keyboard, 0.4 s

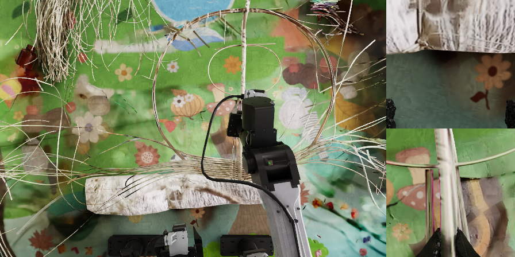R 150 573 36, 6 91 42, 99 -2 -10, 12. L -43 628 -352, -5 94 34, 99 1 10, 94. Camera 722, 0 100 -1, 100 0 0

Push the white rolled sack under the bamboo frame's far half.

R> d93 r6 s14 x12 L> d17 f17 w4
